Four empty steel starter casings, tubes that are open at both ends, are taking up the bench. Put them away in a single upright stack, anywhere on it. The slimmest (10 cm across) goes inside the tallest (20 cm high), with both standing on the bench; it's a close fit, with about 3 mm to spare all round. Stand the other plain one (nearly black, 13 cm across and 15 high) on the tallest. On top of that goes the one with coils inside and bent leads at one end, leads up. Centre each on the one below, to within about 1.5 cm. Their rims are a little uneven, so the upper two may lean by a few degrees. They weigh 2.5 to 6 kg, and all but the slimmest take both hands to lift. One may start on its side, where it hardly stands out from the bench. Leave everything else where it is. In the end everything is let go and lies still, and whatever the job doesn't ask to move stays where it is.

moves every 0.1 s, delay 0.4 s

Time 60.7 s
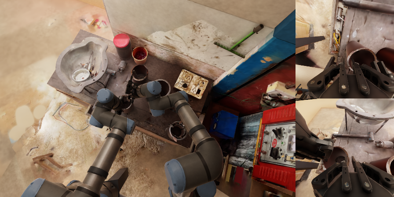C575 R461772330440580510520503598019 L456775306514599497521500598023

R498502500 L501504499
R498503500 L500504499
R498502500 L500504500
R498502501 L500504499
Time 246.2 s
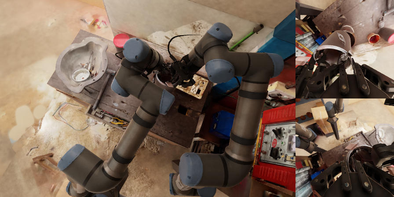C575 R528685318463590477436494576024 L518685341537590524435507576024

R495497504 L498494506
R496497502 L499494504
R496497502 L499494504
R496497502 L499494504
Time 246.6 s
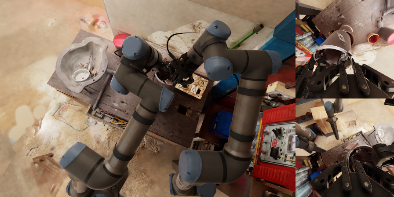C575 R527685321463590477436494576024 L517685344537590524435507576024

R496497503 L499494505
R496497502 L499494504
R496497502 L499494504
R496497502 L499494504
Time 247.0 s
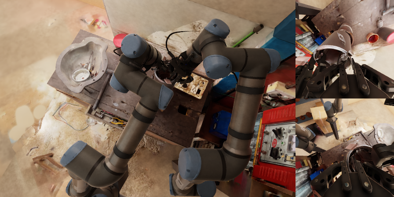C575 R527685322463590477436494576024 L517685345537590524435507576024

R497497501 L500494503
R497497501 L500494503
R497497501 L500494503
R496497501 L499494503
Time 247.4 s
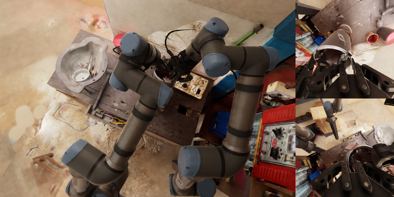C575 R526685323463590477436494576024 L516685346537590524435507576024

R496497501 L499494503
R496497500 L500494502
R497497501 L500494502
R497497501 L500494502
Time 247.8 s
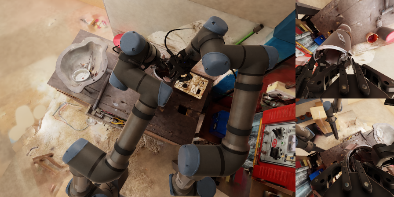C575 R526685324463590477436494576024 L516685347537590524435507576024

R497497501 L500494503
R497497500 L500494502
R497497500 L500494502
R497497500 L500494502
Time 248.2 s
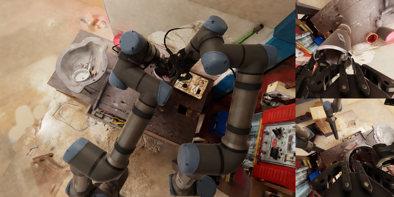C575 R525685325463590476436494576024 L515685348537590524435507576024

R497497501 L500494502
R497497500 L500494502
R497497499 L500494501
R498497499 L501494501
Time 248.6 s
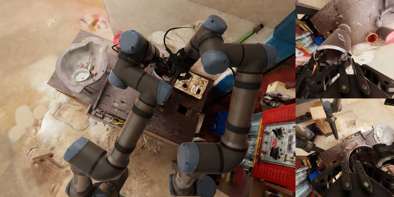C575 R525685326463590477436494576024 L515685349538590524435507576024

R498497498 L501494500
R498497499 L501493500
R498497499 L501493500
R498497498 L501493500
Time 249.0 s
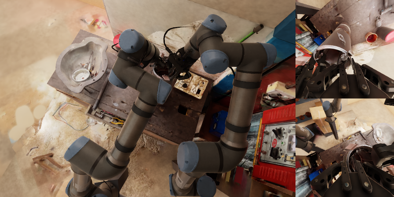C575 R525685326463590476436494576024 L515685349537590523435507576024

R498497498 L501493500
R498497499 L501493500
R498496498 L501493500
R498496498 L501493500
R498496499 L501494500
R498496499 L501495500
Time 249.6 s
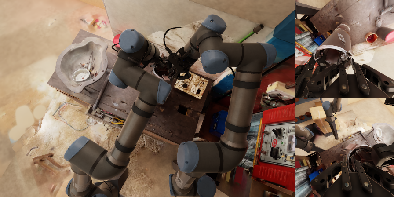C575 R525685326463590477436494576024 L515685349537590523435507576025

R497497499 L500496501
R497498498 L500496500
R497499499 L500496500
R497498498 L501496500
R498497498 L501494500
R497497498 L501494500
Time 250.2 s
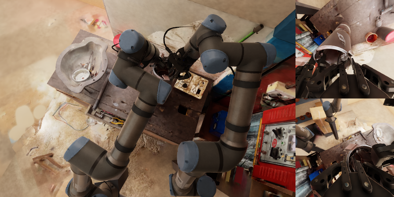C575 R525686326463590476436494576024 L515686349537590523435507576024

R497497498 L500494500
R497497498 L500494500
R498497498 L501494499
R498497497 L501494499
